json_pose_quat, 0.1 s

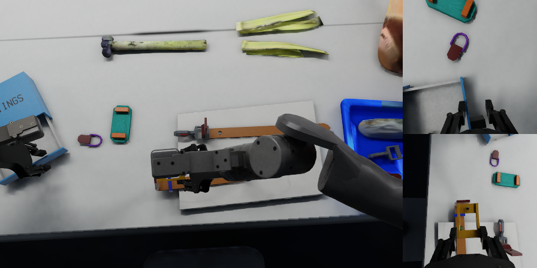R 402 34 185, 11 59 -80, 99 3 15, 36. L 468 365 61, 8 -41 -91, -93 -36 8, 33. Camera 279 3 850, 28 -2 -96, -6 -100 0
{"right": {"position": [0.402, 0.034, 0.185], "rotation": [0.170, -0.645, -0.696, -0.267], "gripper": 0.036}, "left": {"position": [0.468, 0.365, 0.061], "rotation": [0.152, 0.810, -0.546, 0.152], "gripper": 0.033}}

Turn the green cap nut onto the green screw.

{"right": {"position": [0.397, 0.059, 0.184], "rotation": [0.166, -0.637, -0.703, -0.271], "gripper": 0.025}, "left": {"position": [0.476, 0.390, 0.064], "rotation": [0.114, 0.827, -0.537, 0.123], "gripper": 0.032}}
